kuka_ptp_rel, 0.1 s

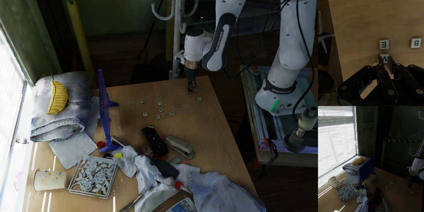R joints -21 19 4 -154 -14 172 -15, 374 -102 19, -3 0 -100, -19 98 0, 17. Camera 483 876 1020, 4 -65 -76, -100 -6 0

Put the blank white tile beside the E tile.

PTP_REL {A1 -0.27, A2 0.08, A3 0.25, A4 0.13, A5 -0.02, A6 -0.15, A7 -0.07}
GRIP(0.4)
